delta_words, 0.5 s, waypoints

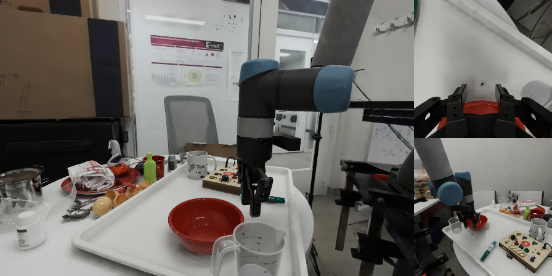R 100 225 417, -1 100 0, 19 0 -98, 42. Camera 307, 0 18 98, 100 -1 0

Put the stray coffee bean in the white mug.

R left 5 down 58 near 3 tipright 1
